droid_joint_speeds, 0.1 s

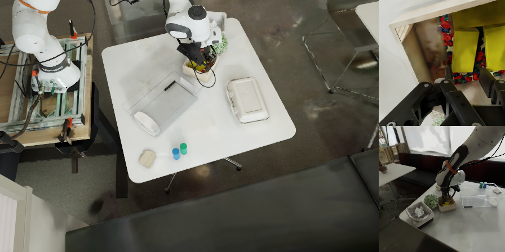R joints 8 42 -6 -106 25 154 -59, 662 31 49, 13 13 -98, -65 76 1, 40. Camera 497 -901 1200, 4 45 -89, 99 -12 -2

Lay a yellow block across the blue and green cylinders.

[0.00, 0.05, 0.01, 0.01, 0.00, 0.04, 0.00, 0.53]
